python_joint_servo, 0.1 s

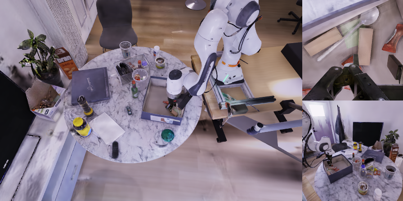R joints 27 22 1 -140 6 161 66, 412 219 77, -6 3 -100, 71 71 -2, 50. Camera 639 800 1136, -7 -53 -85, -99 13 0
arm.servo_j([0.469, 0.389, 0.010, -2.447, 0.109, 2.816, 1.150])
arm.gripper.move(0.050)

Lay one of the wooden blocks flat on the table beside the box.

arm.servo_j([0.527, 0.420, -0.029, -2.470, 0.077, 2.901, 1.211])
